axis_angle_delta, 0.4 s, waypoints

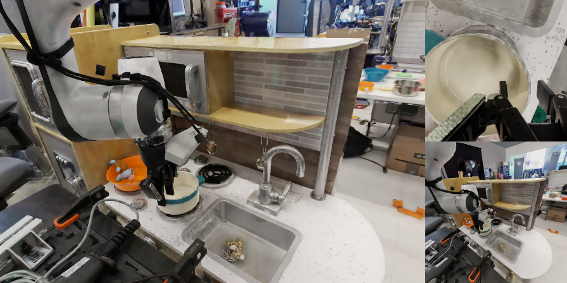R 489 113 79, 1 -1 -100, -95 -31 -1, 39. Camera 182 -316 502, 67 57 -47, 62 -78 -6

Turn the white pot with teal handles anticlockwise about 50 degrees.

position: -0.6 0.0 9.8; rotation: 0.30 0.90 -0.31 1.0; gripper: 8.8
